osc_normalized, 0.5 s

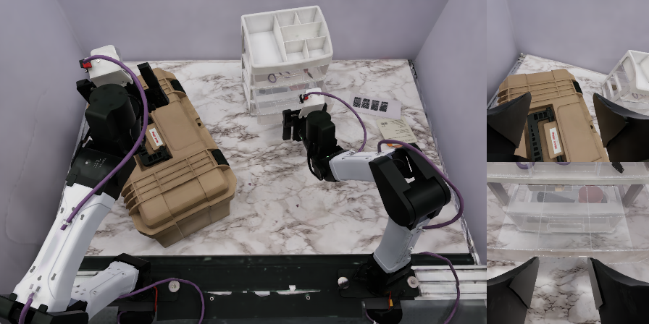R 457 -127 95, 94 19 -27, 20 -98 1, 67. L 343 264 384, 98 16 -8, 17 -97 19, 87. Camera -165 41 952, 49 -1 -87, -2 -100 0

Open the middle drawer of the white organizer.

[-0.178, -0.031, 0.006, 0.001, -0.008, 0.010, -1.00, 0.000, 0.000, 0.000, 0.000, 0.000, 0.000, -1.00]
